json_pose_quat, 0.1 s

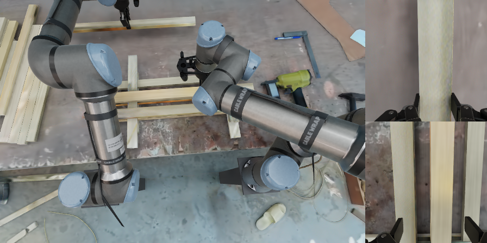R 379 -127 163, 0 0 -100, 100 0 0, 88. L 807 208 108, 0 0 -100, -100 2 0, 46. Camera -3 -24 895, 30 -1 -95, -8 -100 -1
{"right": {"position": [0.379, -0.127, 0.163], "rotation": [0.001, 0.707, 0.707, 0.000], "gripper": 0.088}, "left": {"position": [0.807, 0.208, 0.108], "rotation": [0.000, 0.702, -0.712, -0.002], "gripper": 0.046}}

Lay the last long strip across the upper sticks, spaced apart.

{"right": {"position": [0.361, -0.186, 0.200], "rotation": [0.001, 0.707, 0.707, -0.002], "gripper": 0.087}, "left": {"position": [0.777, 0.184, 0.150], "rotation": [0.000, 0.702, -0.713, -0.001], "gripper": 0.006}}
